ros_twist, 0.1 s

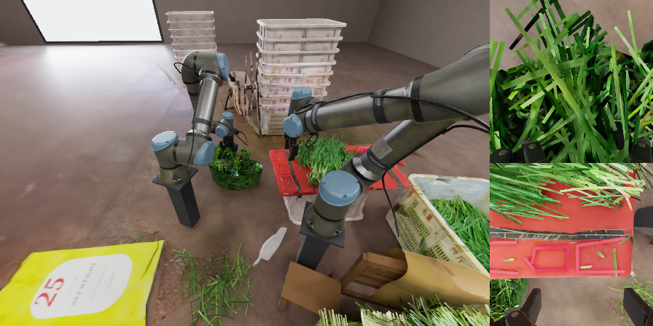R 254 -149 147, 0 0 -100, -90 -44 0, 88. L 510 318 -166, 0 0 -100, -2 -100 0, 66. Camera -533 -241 745, 70 29 -65, 38 -92 0

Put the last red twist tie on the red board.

right_twist: {linear: {x: 0.000, y: 0.000, z: 0.000}, angular: {x: 0.00, y: 0.00, z: 0.00}}
right_gripper: {position: 0.088}
left_twist: {linear: {x: 0.003, y: 0.001, z: -0.016}, angular: {x: 0.00, y: 0.00, z: 0.00}}
left_gripper: {position: 0.033}
